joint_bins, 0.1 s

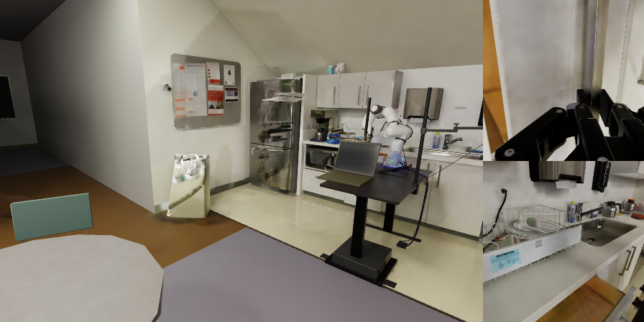R joints 54 43 30 -136 -101 105 80, 207 395 -118, 83 -1 -56, -56 1 -83, 18. Camera -3007 -694 587, 71 67 -23, 69 -73 0

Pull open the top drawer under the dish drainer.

128 128 128 128 128 128 128 0
